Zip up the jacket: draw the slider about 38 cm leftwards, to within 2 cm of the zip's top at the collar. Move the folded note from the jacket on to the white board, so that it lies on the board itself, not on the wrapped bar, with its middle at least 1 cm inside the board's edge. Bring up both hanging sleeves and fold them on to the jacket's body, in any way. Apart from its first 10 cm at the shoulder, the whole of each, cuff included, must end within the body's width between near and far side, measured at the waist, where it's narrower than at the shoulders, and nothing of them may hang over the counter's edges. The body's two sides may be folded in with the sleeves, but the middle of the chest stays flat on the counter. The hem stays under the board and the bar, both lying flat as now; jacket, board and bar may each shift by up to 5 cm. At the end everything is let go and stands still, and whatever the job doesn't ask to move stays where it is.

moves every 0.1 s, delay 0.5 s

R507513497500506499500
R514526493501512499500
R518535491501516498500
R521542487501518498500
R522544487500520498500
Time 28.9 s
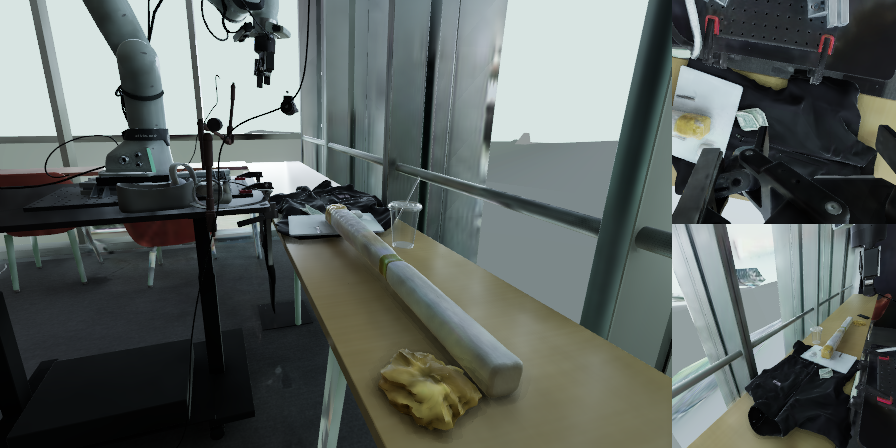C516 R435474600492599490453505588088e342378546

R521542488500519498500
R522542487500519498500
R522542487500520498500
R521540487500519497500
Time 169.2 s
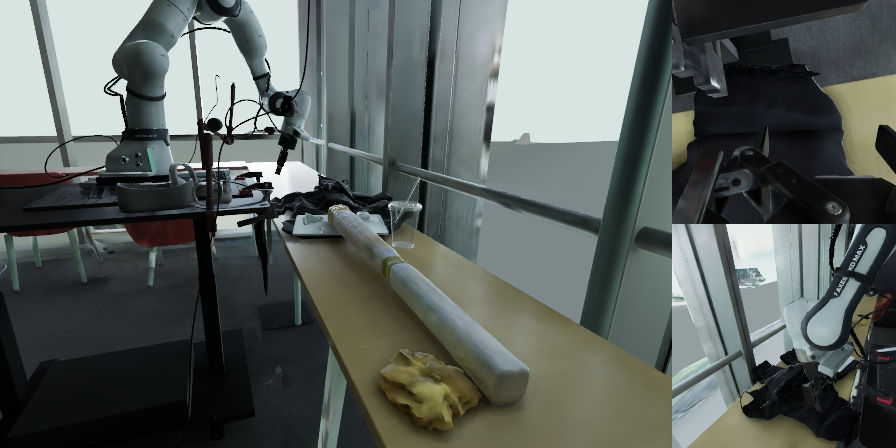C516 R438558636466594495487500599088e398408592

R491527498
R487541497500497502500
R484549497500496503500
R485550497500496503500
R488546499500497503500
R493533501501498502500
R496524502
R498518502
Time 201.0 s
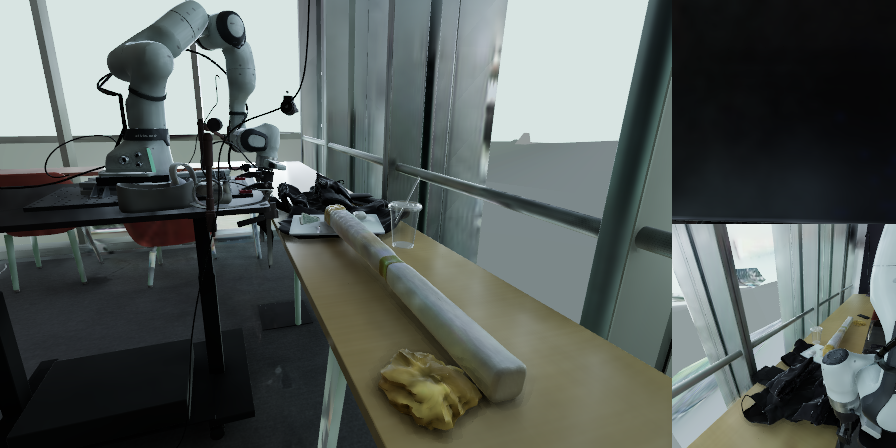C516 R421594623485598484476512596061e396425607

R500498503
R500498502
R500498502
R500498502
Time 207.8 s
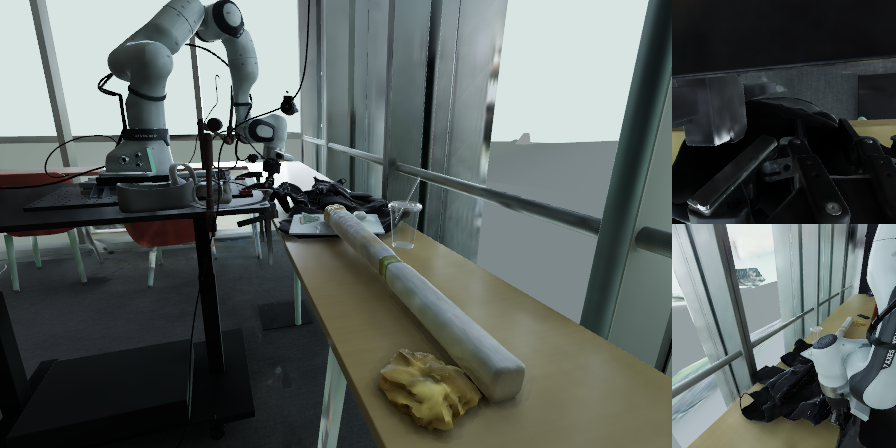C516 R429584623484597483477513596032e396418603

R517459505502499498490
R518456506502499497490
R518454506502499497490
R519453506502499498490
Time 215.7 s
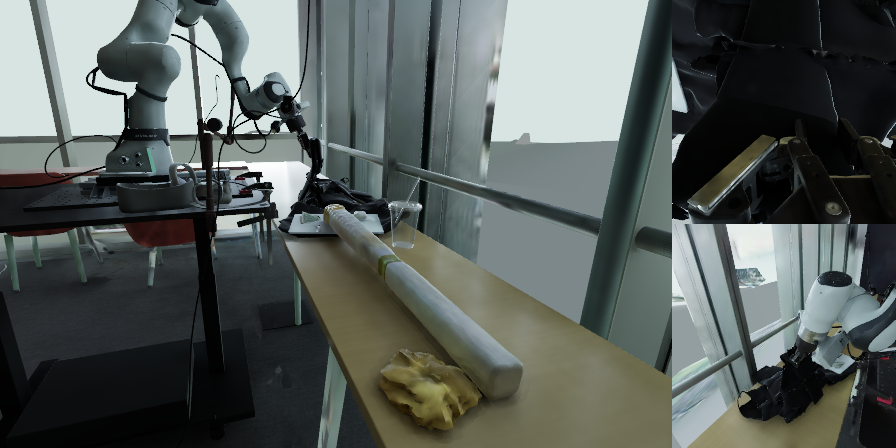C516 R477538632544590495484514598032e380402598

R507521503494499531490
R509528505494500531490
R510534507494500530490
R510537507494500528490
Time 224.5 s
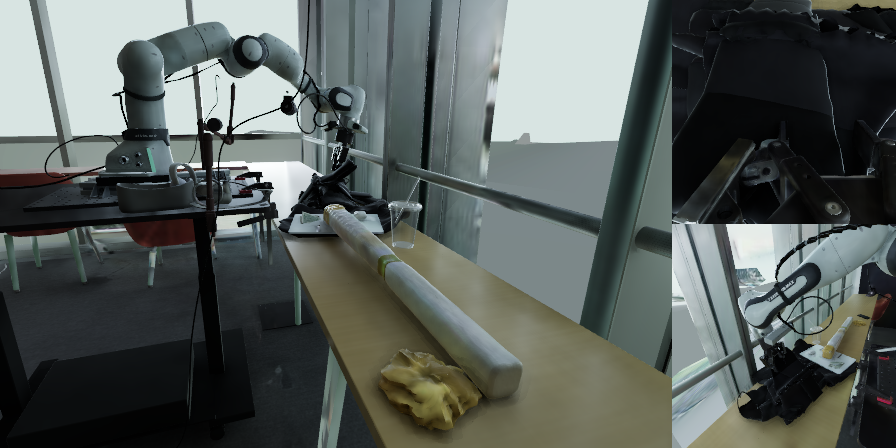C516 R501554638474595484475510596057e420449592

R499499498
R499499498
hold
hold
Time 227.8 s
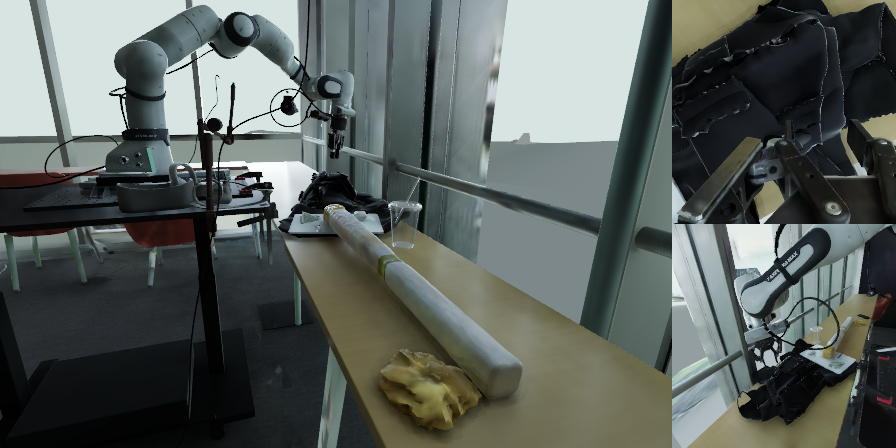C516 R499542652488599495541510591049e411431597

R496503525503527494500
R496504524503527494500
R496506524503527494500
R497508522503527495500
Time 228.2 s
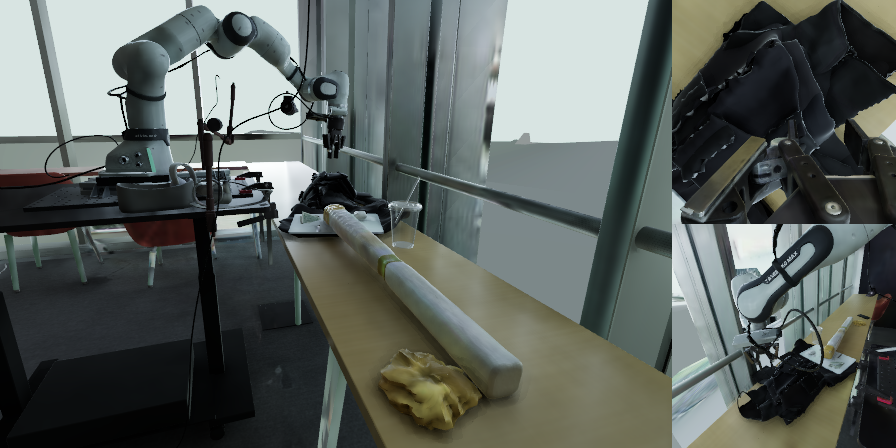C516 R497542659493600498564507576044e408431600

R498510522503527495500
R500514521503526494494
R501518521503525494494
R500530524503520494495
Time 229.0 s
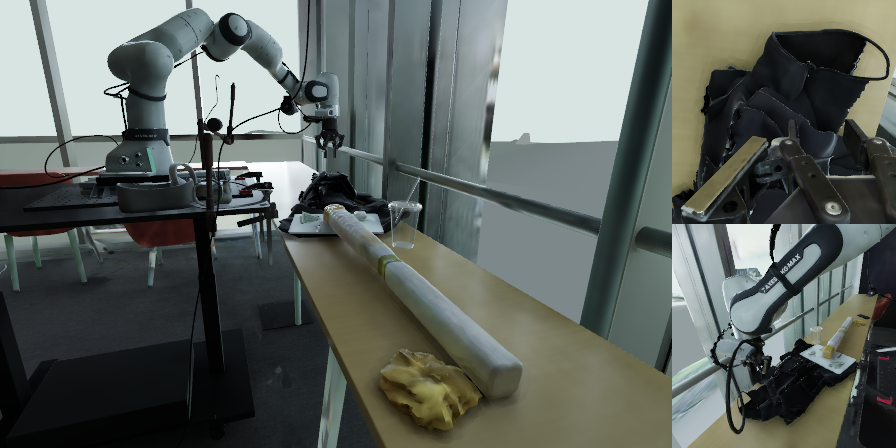C516 R494544670503600499594498533038e402432606

R508528516504504497500
R508523515504503497500
R507519515504503498500
R506518515504503498500
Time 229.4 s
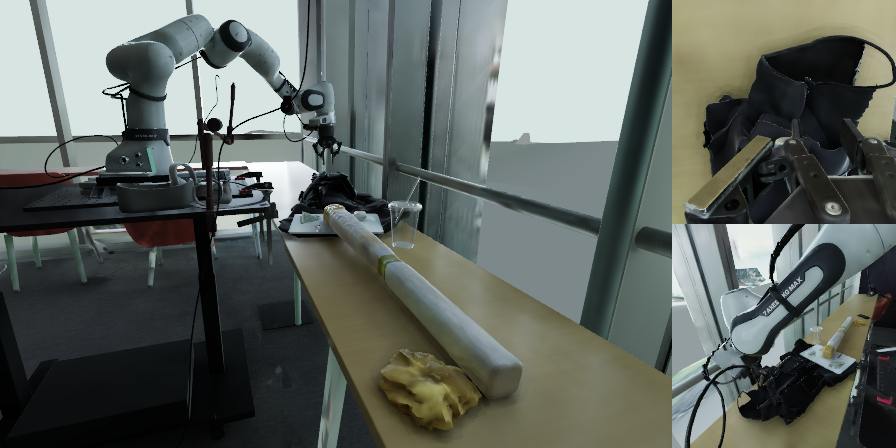C516 R492554674507600498598494520038e401438610

R506518514504503498500
R506517513504502498500
R505517513503502498500
R505517513503502499500
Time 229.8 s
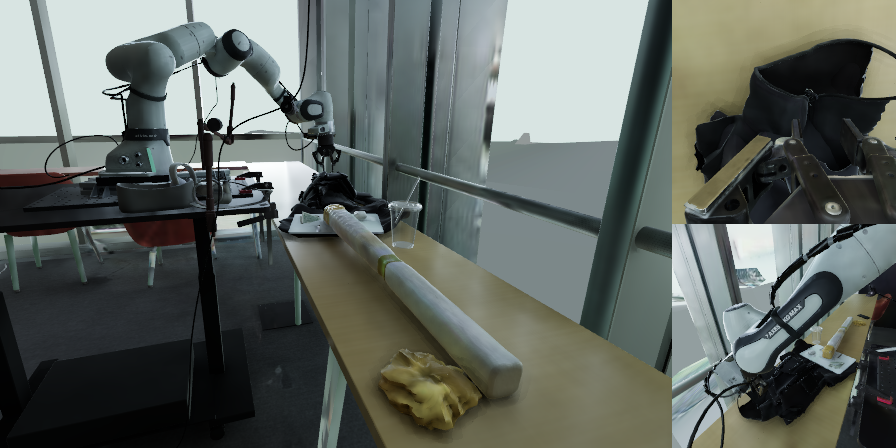C516 R492561675509600498598492517038e401444611

R505516513504502499500
R504514512504501499500
R504511511504501499500
R505508511503501499500
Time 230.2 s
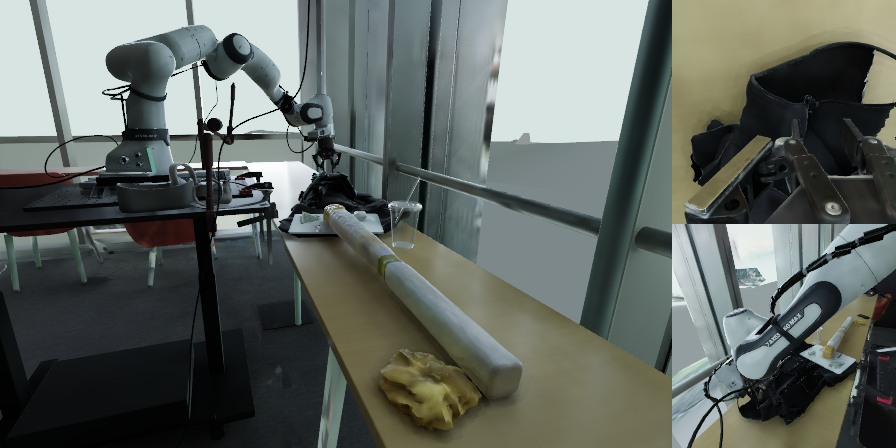C516 R492564676509600498599491515038e401447612

R505507511503501499500
R504506510503501499500
R503507509503501500500
R503507508
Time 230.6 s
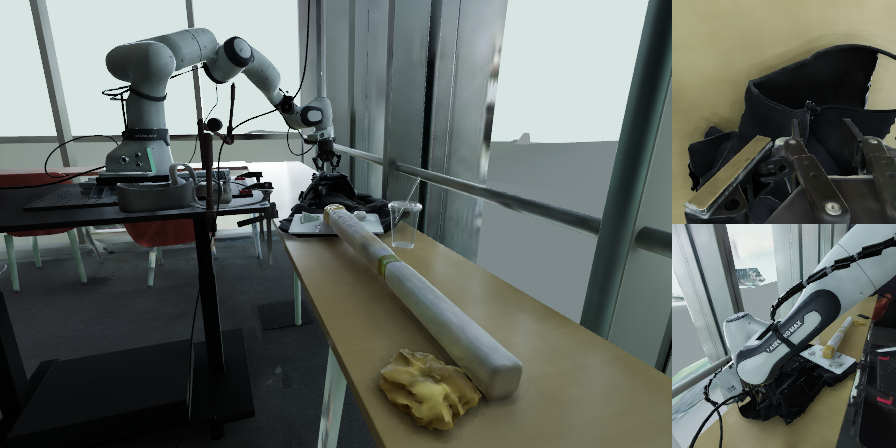C516 R492567676510599498599491514038e401449612

R503505506
R503503503
R503501501
R502499500
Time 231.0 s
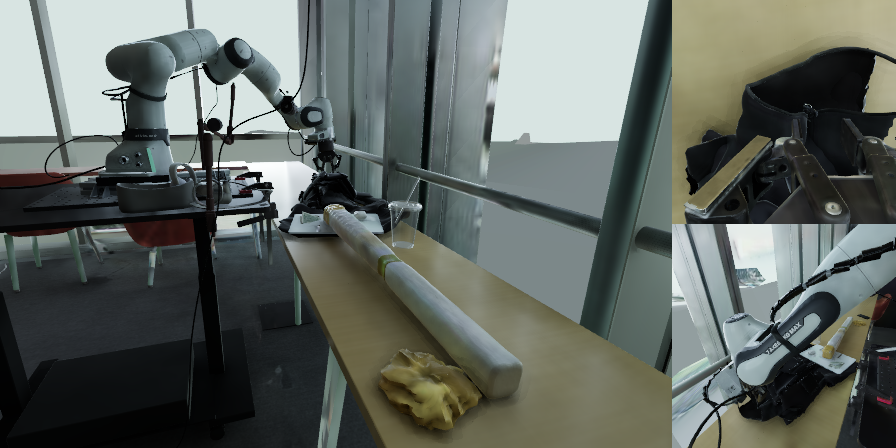C516 R493567677510599499599490513038e402450612

hold
hold
R497499500
R497500500
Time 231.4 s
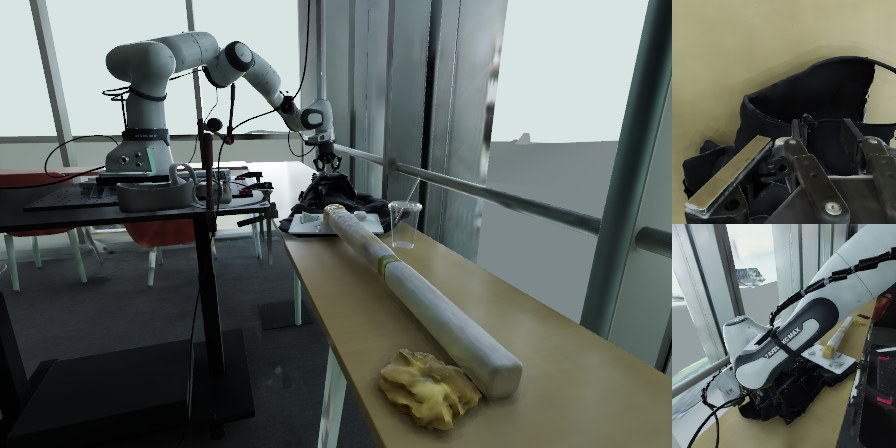C516 R493569679511599500599489512038e402453612

R497500500
R497500500
R497500499
R498499499
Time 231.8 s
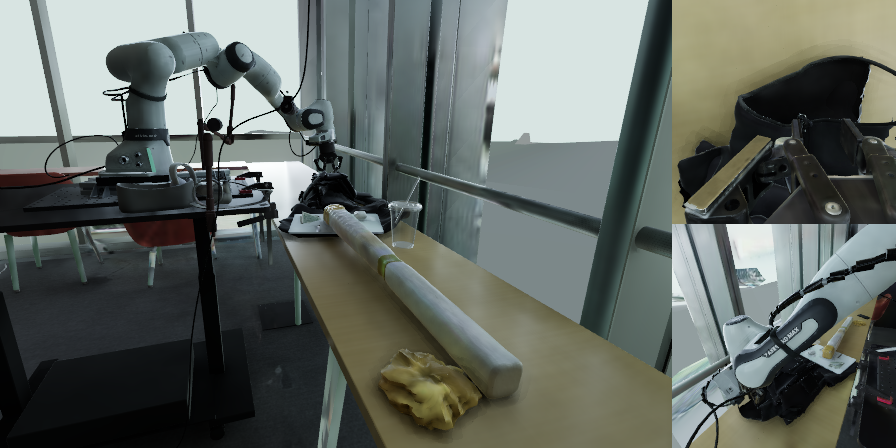C516 R494569679511599500599489512038e402453612

R498499499
R499499498
R499508495
R499516492
R499517492
R501520493
R502520495
R502517497
R503516499
R504514501
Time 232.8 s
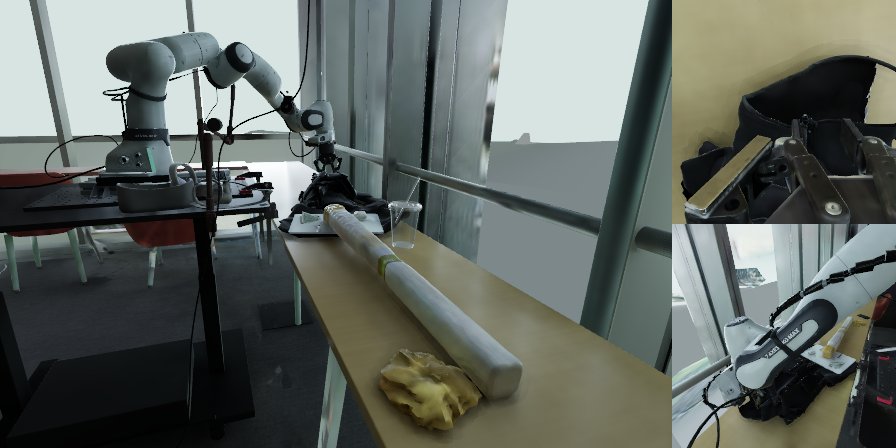C516 R493571678510600500599490512038e403454612

R505512502
R505514502
R505516502
R505519502
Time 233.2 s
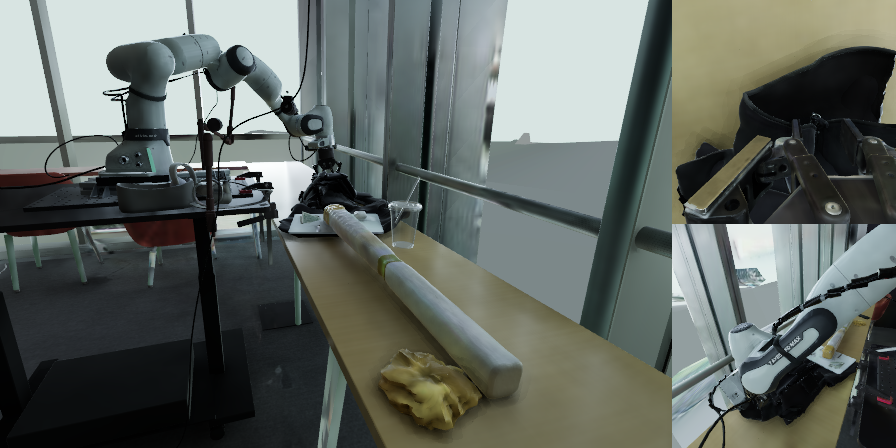C516 R493576676509600499599491511038e403456611

R504519502
R503518501501499499463
R501517501501499499463
R500517500500499500465
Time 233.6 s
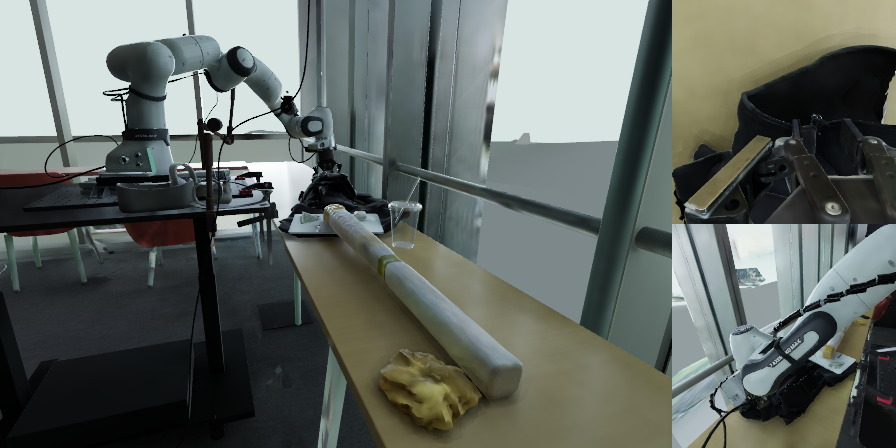C516 R493577676510600500599490511038e403457611

R499519497499498500472
R499521494499498500478
R500522491498498500485
R501524487
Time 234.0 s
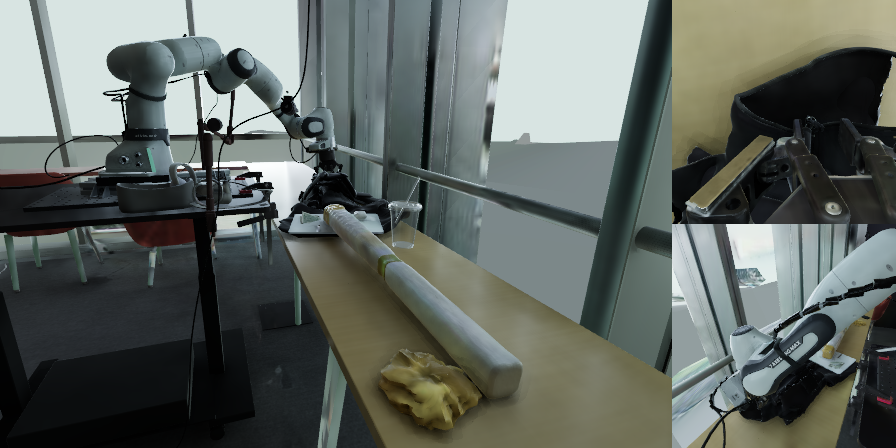C516 R494576677511599501599489511029e404458611

R501525486
R501525486
R501525486
R501525486
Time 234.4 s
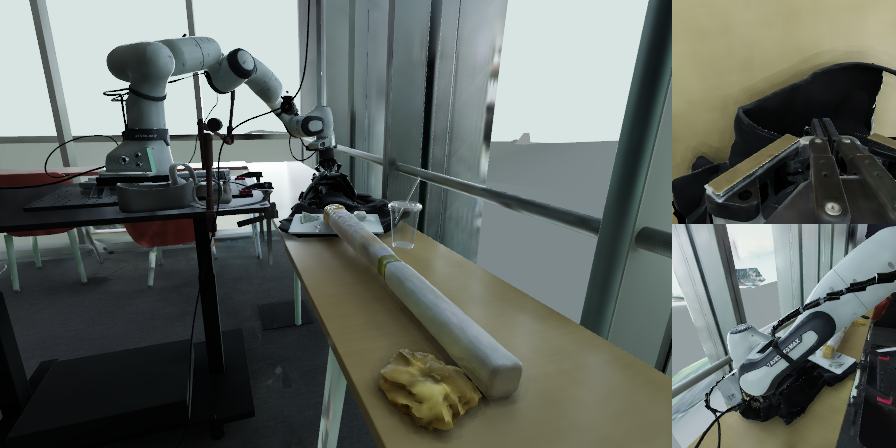C516 R494575680511599503599489511000e404458611

R501525486
R501525486
R501525486
R501525486
R501524486
R501525486
R501525486
R501525486
R501524486
R501524486
R501525486
R501525486
R501524486
R501524486
R501525486
R501525486
R500500500500500500500
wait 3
R500502499
R500502499
R505502497499499496500
R511501496498499493500
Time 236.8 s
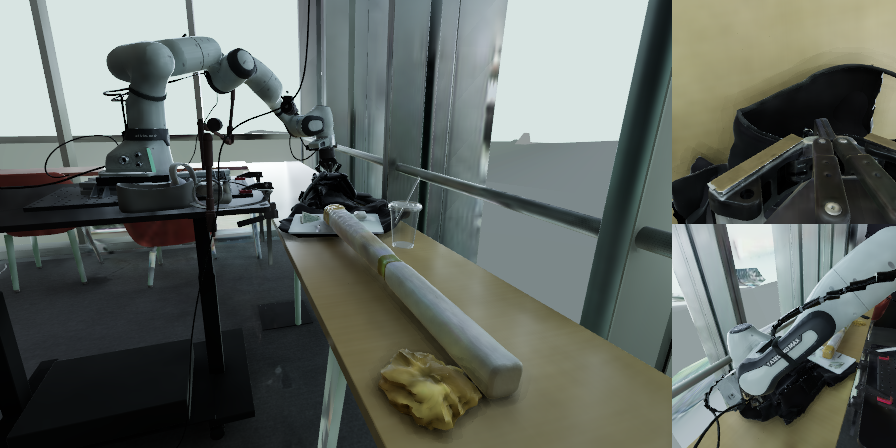C516 R494575680511599503599489511000e404458611

R512506495498499493500
R511511493498499494500
R509516493498499495500
R508520492498500496500
R504520491498499496500
R499520491498498496500
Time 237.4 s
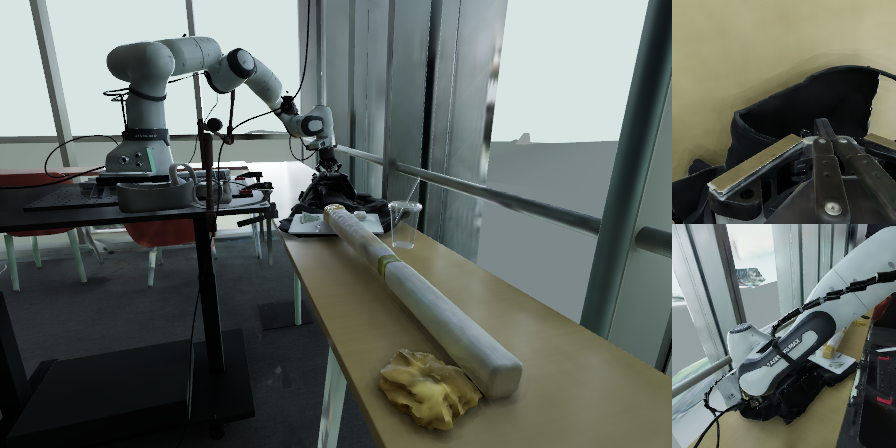C516 R495575681513599504598487511000e403458611

R494519491498497496500
R489519489497496497500
R485518487497495498500
R482518487497495499500
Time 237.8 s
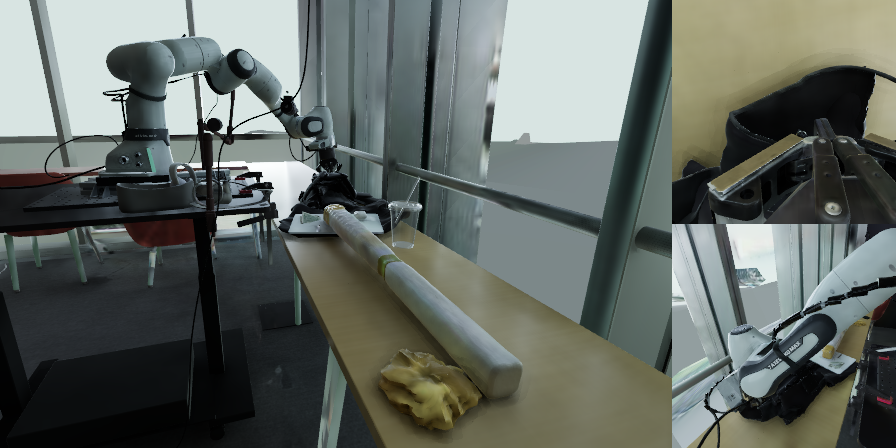C516 R496575681514599504598486512000e403459611

R479517486496495500500
R476517486496496501500
R474517486496496502500
R471518486495496503500
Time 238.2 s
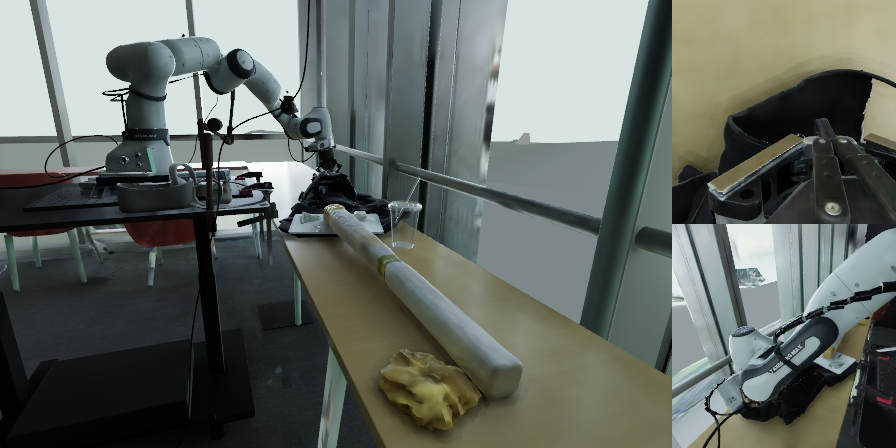C516 R496576681517598505598482513000e402458612

R472518485495496504500
R479515484496497503500
R490505490498497501500
R497497496
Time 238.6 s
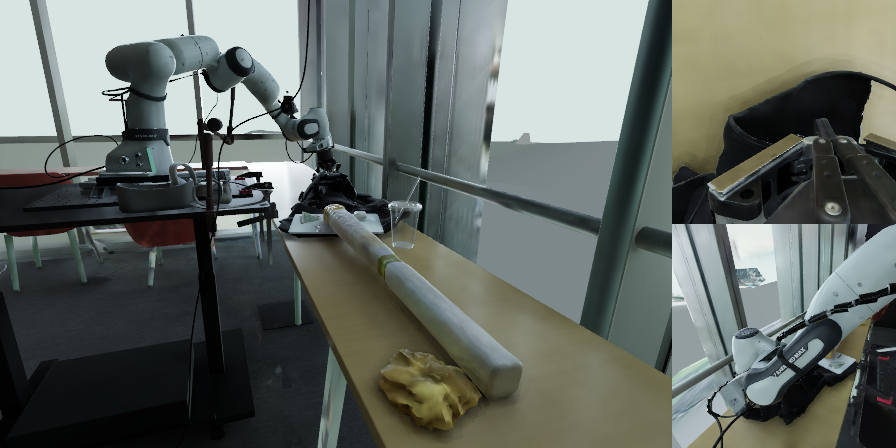C516 R495576682520598506597479515000e400456613

R499494499
R499493500
R498494500
R497495500
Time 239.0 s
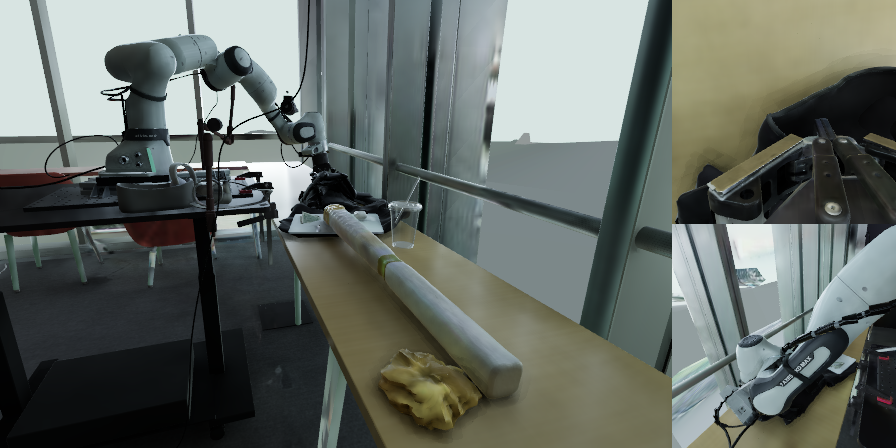C516 R488582678517599502597483516001e399455614

R497497500
R498499500
hold
hold
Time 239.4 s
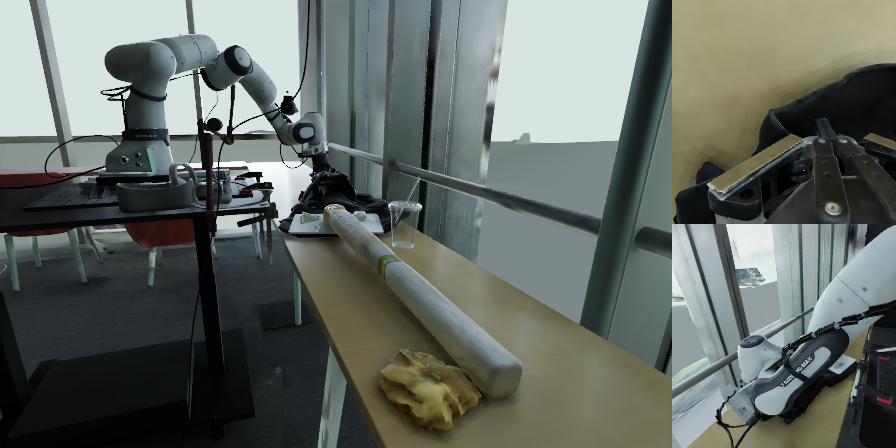C516 R489581678517598503597483518001e399455614

hold
hold
hold
hold
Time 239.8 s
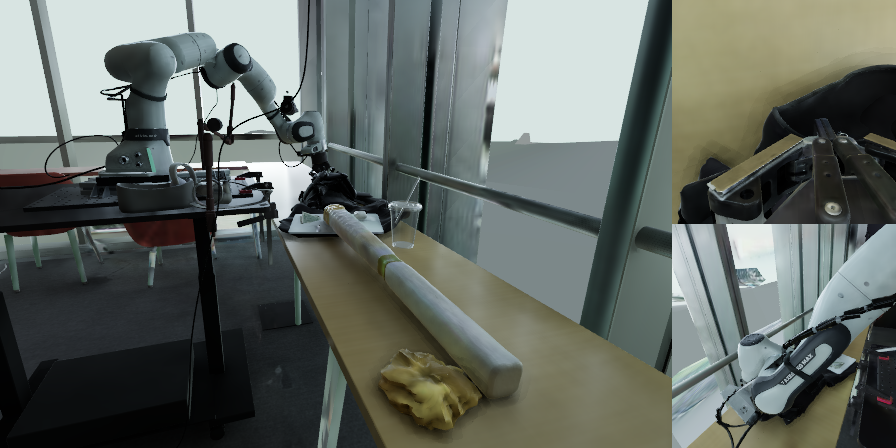C516 R488580678517599503597483519001e398453615

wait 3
R500500507500503501514
R499499514499505503508
R503500519499507503512
R507502521499507504500
R515506516499506502511
R521509510499504501506
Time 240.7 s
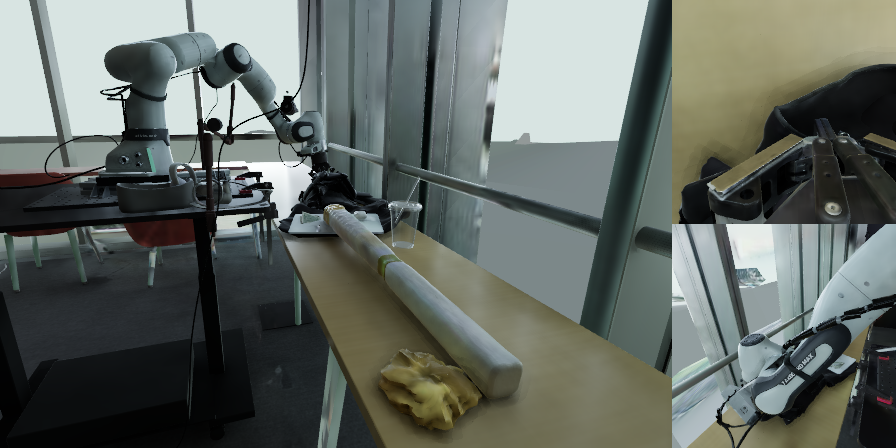C516 R488580678517599503597483519003e398453615

R521511505499503500505
R517511500
R512511497
R507509496
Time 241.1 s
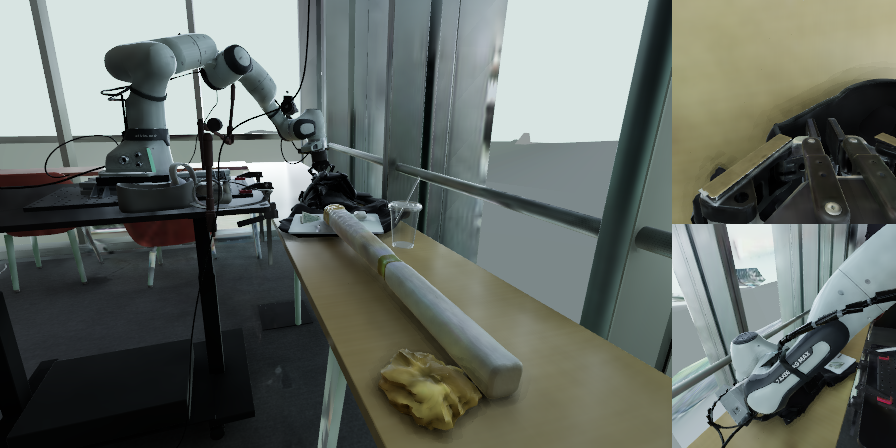C516 R487578683513599503598486515016e399456614

R504508494
R505507491497502500500
R505507489498502500500
R505507489498502500500
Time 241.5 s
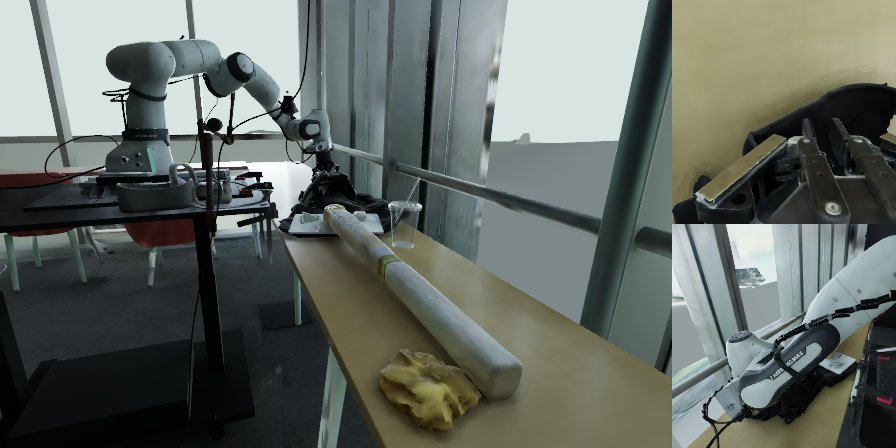C516 R492579683513599504598487513020e402462612

R504507489498502500500
R504507489
R504507489
R504507489
R504507489
R504507489
R504507489
R504506490
R504505491
R503505492
R503504493
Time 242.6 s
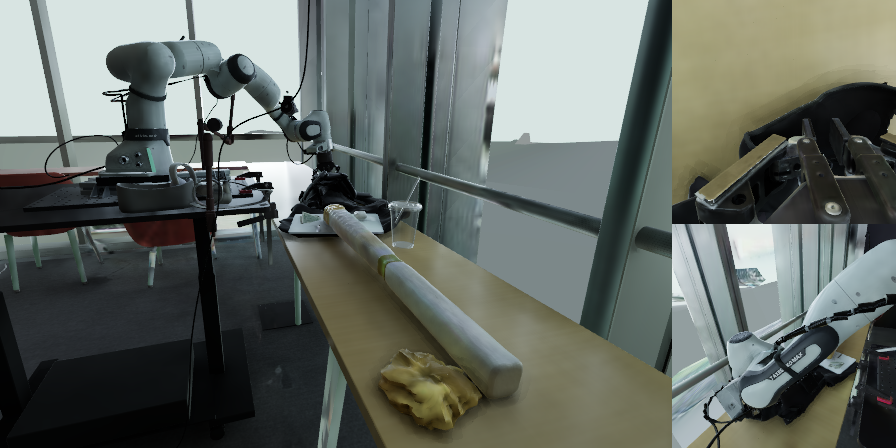C516 R492580683513599503598487513020e402463612

R503504493
R503504494
R503503494
R502503495
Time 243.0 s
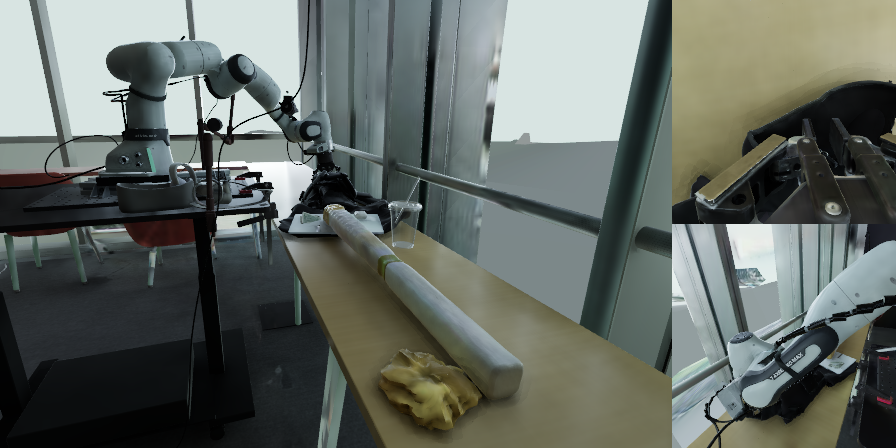C516 R493580682513599503598487513020e403463612

R502503495
R502502495
R502502495
R503500497
R502498500
R501496503
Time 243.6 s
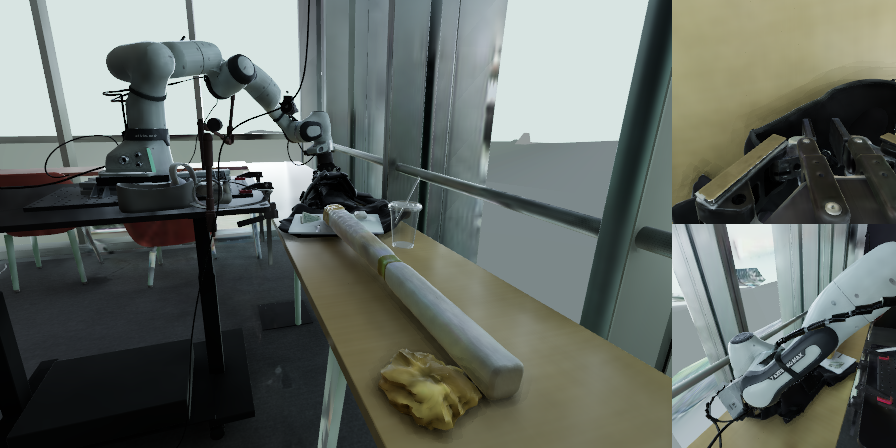C516 R493581682513599503598487512020e403463611

R500496504
R500496504
R500496504
R500496504
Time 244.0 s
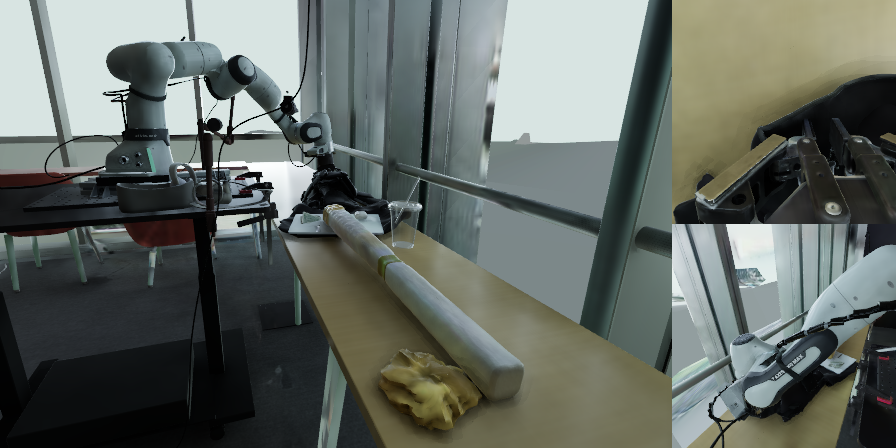C516 R493582680513599502599487511020e403464611

R500496504
R499497504
R499498503
R498499502
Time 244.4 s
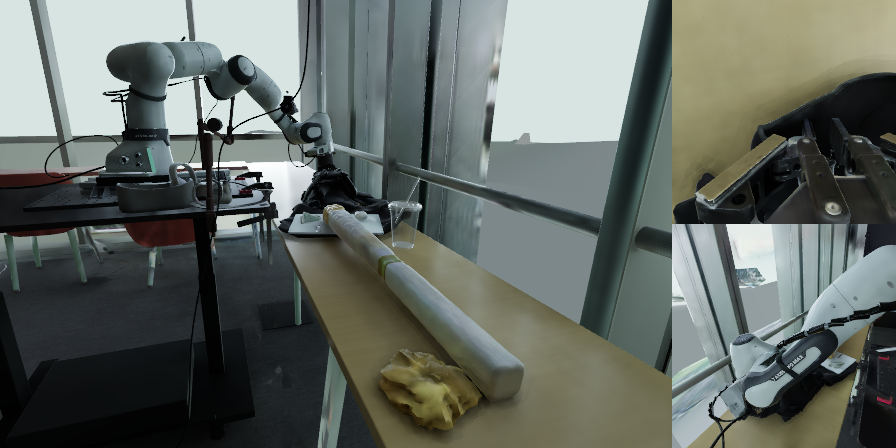C516 R493582680513599501598487511020e403464611

R498500502
R498501501
R498501501
R497490501500500499500
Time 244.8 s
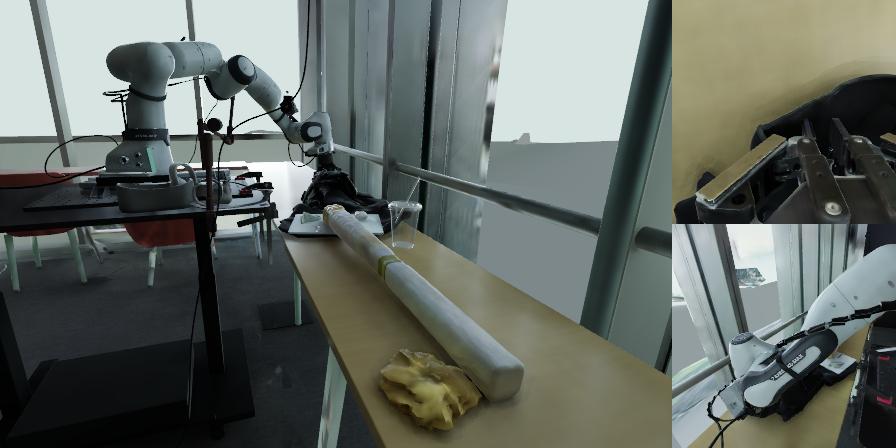C516 R494581680513599501598486512020e403464611

R496479500500501498500
R499469499500501496500
R501464497501502495500
R510474495503501492490
R518487493504501490490
R524499491504501488483
R528507490504501487491
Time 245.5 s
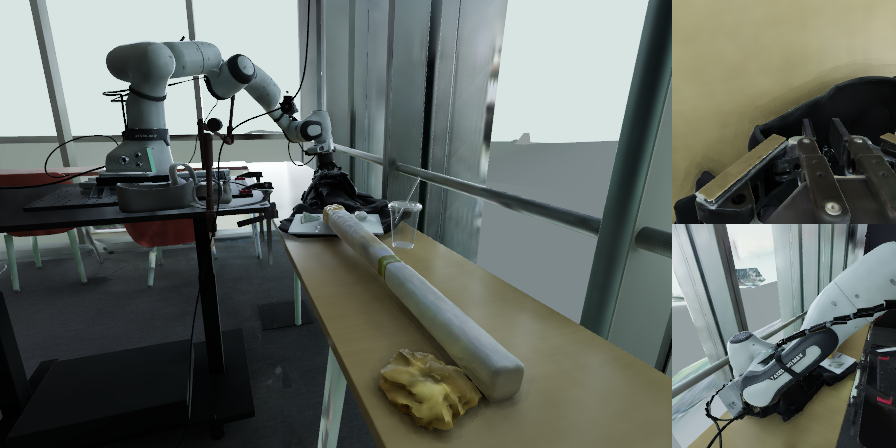C516 R495577681516599501598484512020e402461612

R522514493503500490493
R515520496502500493500
R509525499502499496500
R507526503502499497500
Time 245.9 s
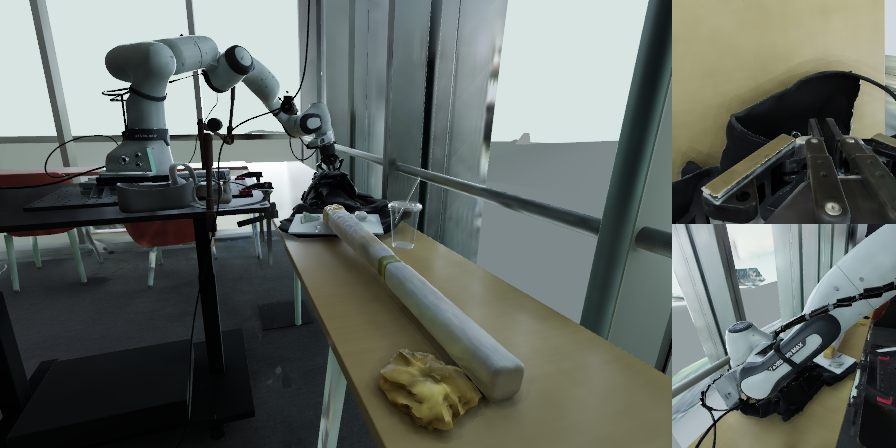C516 R502570680526596504596474510005e401457613

R504525505502499498500
R501525506503498498500
R495523506503497498500
R487525504502497499500
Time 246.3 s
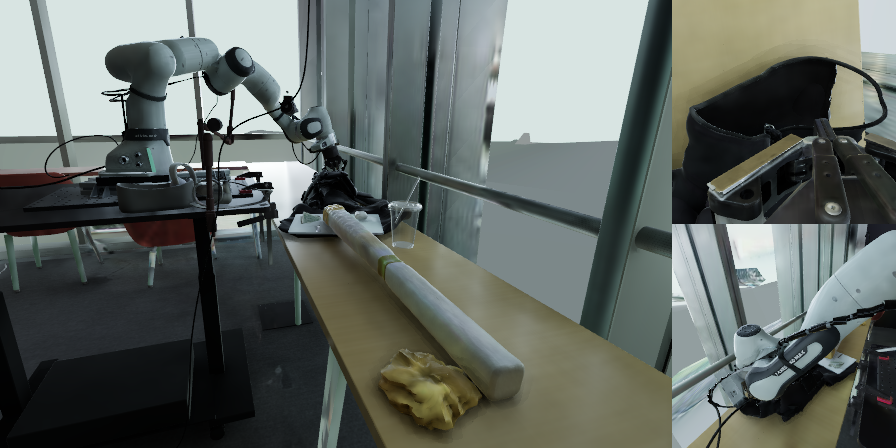C516 R506574678531595504594468509001e401459613

R479524503502496500500
R472524503501495501500
R465523502501494502500
R460523501500493503500
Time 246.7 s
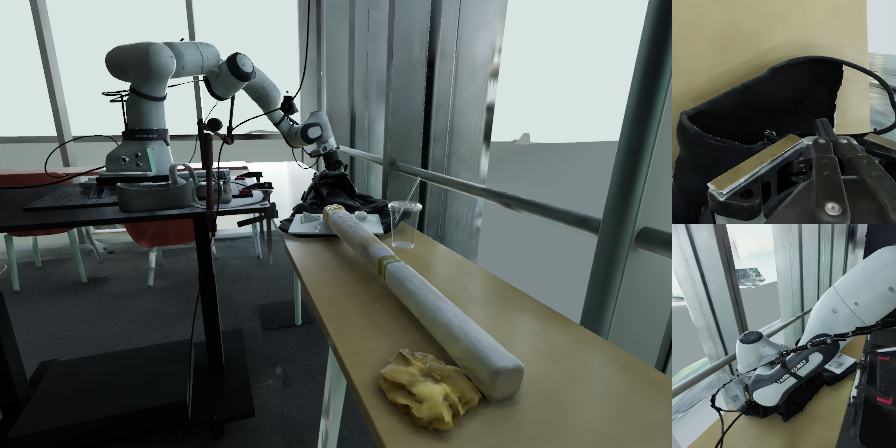C516 R507577678533594505594466510001e402463612

R459522501500494504500
R456522500500494505500
R455522499500495506500
R456522499500495507500
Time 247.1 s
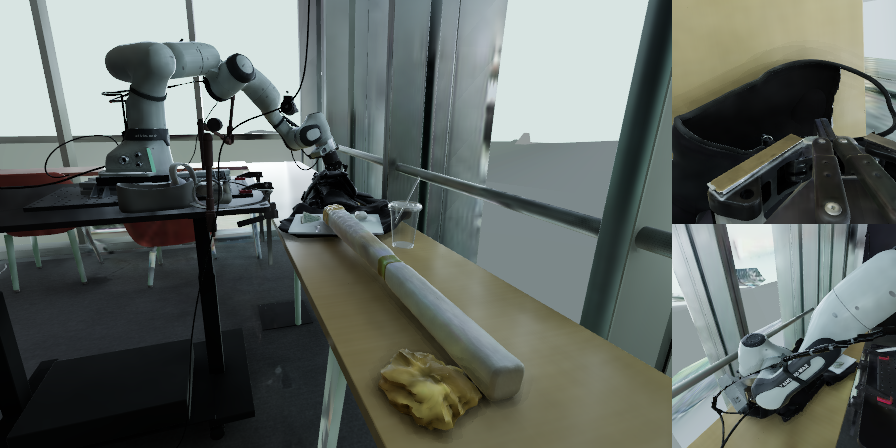C516 R508578679537593507592463511001e401463613

R458522498500496507500
R463518498499497507500
R467513498499497506500
R470514498499498506500
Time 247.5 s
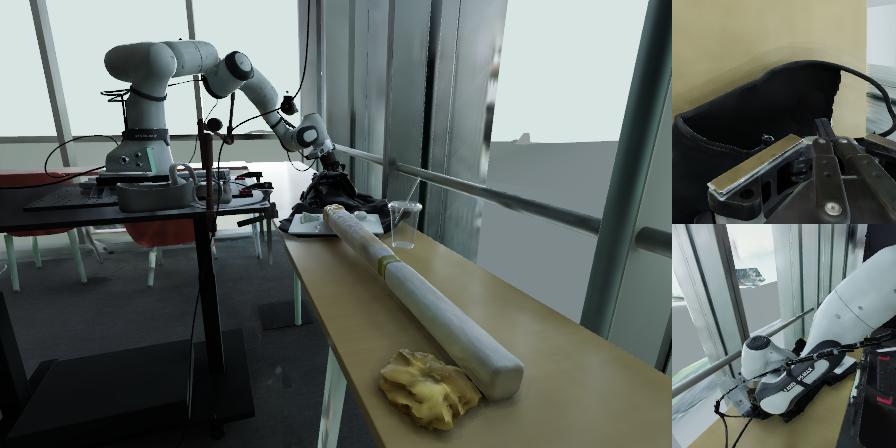C516 R505577679538592509591461514001e399461614

R472514497500498506500
R474514497500498505500
R475514497500498505500
R476514497500498505500
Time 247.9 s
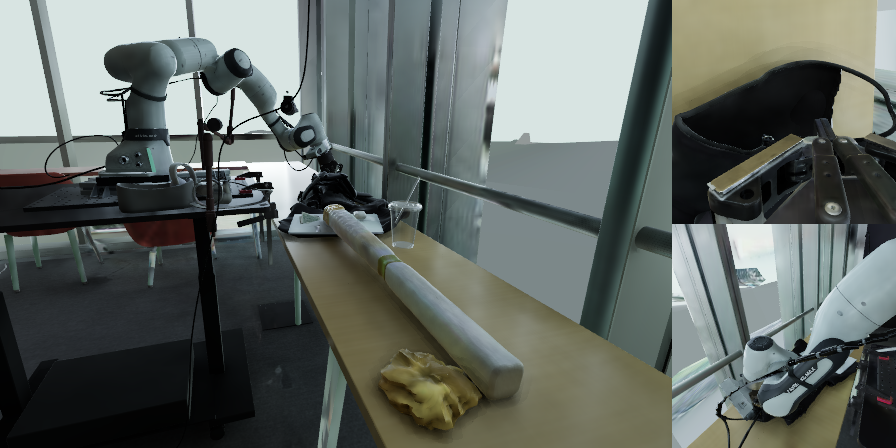C516 R502577679537592509591462516001e398458615

R476514497500498505500
R478514497500498505500
R480514497500498504500
R482514497500499504500
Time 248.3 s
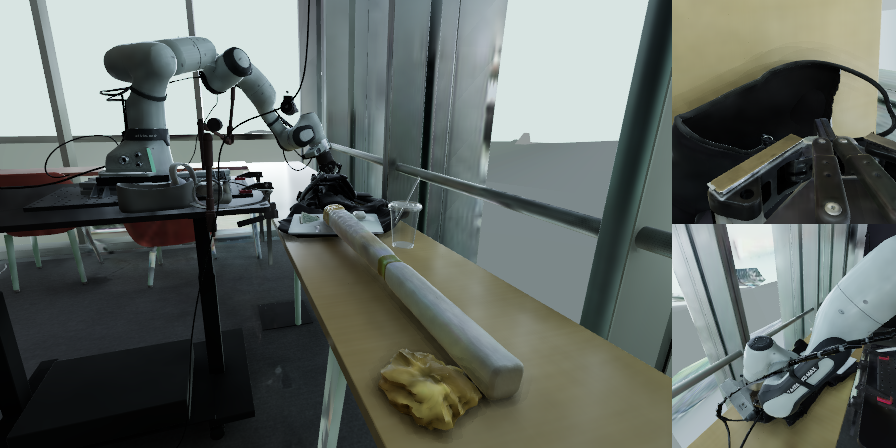C516 R501577679537593509591462516001e398457615

R483513497500499504500
R483513497500499504500
R483513497500499504500
R483513497500499504500
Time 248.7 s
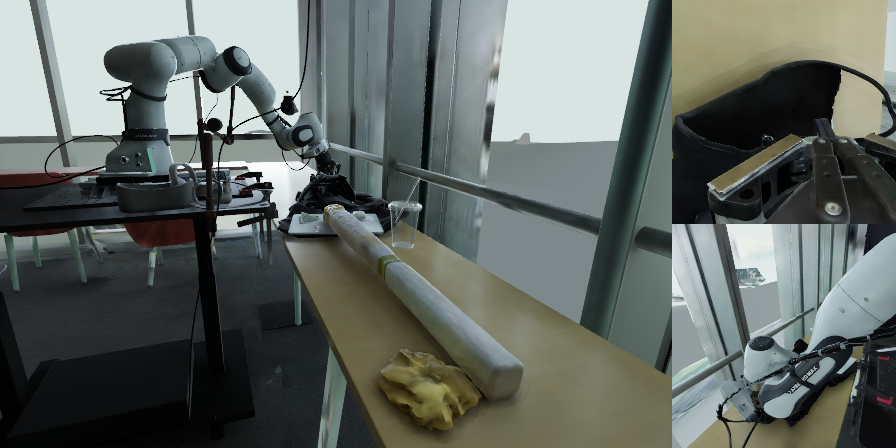C516 R499577679536593509591463517001e398456615

R483513497500499503500
R483513497500499503500
R483513497500499503500
R483513497500499504500
R484513497500499504500
R484513497500499504500
R484513497500499504500
R500500500500500500500
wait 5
R495508500500499502500
R492515500500498503500
